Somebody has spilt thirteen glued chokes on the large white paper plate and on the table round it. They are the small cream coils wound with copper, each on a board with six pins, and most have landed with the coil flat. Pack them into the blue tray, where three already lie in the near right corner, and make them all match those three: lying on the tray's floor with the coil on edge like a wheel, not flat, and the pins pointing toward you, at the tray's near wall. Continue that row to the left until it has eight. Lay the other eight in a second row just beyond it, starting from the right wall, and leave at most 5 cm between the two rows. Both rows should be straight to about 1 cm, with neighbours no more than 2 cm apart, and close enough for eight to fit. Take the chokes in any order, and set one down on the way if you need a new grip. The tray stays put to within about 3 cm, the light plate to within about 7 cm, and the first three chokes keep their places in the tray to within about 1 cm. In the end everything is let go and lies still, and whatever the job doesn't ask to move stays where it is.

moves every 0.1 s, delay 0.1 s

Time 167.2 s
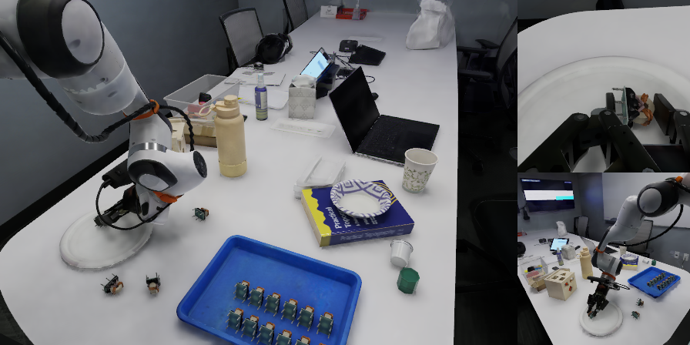C534 R386652427415552508520518596041e424517359

R500456483496498501490
R501470490497499500490
R502484498498500500490
R501492497
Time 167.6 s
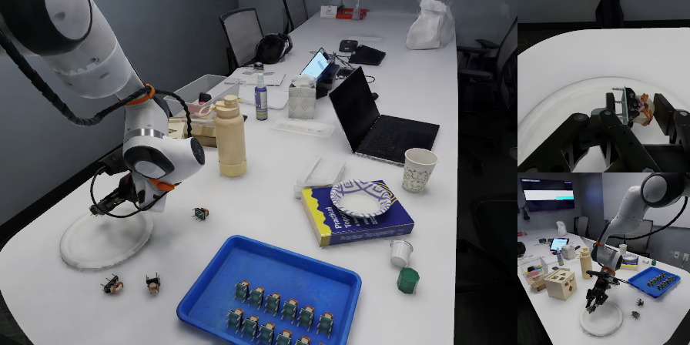C534 R386644428415551508520517597041e423512357

R501495495
R501495495
R501495495
R501495495
R501495495
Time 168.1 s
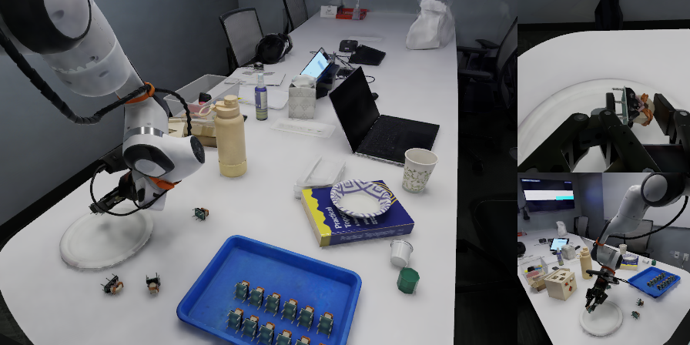C534 R386644428415551509520518596041e423511357

R501495495
R500495495
R500496496
R500497496
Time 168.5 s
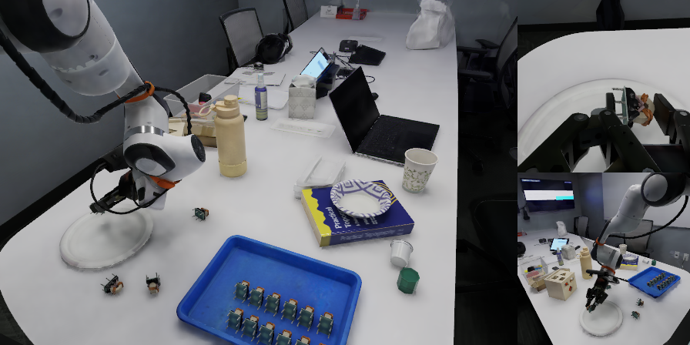C534 R387643427415551507520519596041e423511357

R500499497
R500500498
hold
hold
